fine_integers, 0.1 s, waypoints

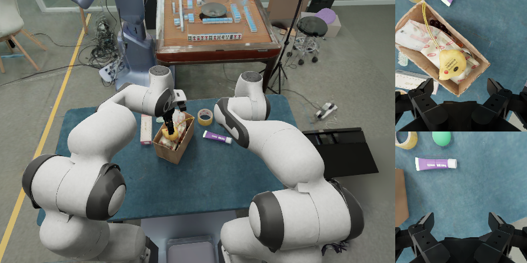R 437 -245 285, 0 0 -100, -41 -91 0, 85. L 493 63 271, -1 0 -100, -96 -27 1, 85. Camera -129 -33 1147, 55 -4 -83, -5 -100 1
43687,-24459,28491,-30683,6571,49,8496,49263,6295,27051,25044,-18905,-160,8496

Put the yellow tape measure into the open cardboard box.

43725,-24464,28498,-30708,6554,39,8500,49174,6403,27502,25111,-18852,-12,8500
